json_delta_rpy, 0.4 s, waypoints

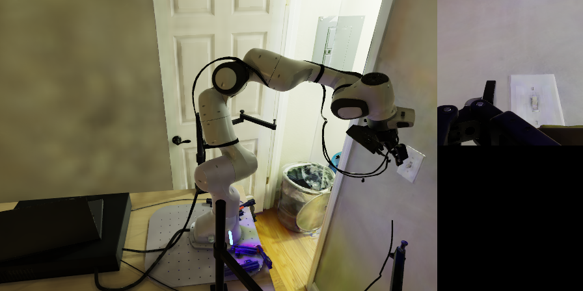R -578 81 391, -48 -4 -88, 10 -99 -1, 83. Camera 140 842 954, -11 -85 -52, -99 13 0

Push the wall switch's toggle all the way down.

{"arm": {"position": {"x": 12.0, "y": -6.2, "z": -1.1}, "rotation": {"roll": -0.2, "pitch": -0.6, "yaw": 1.3}}}
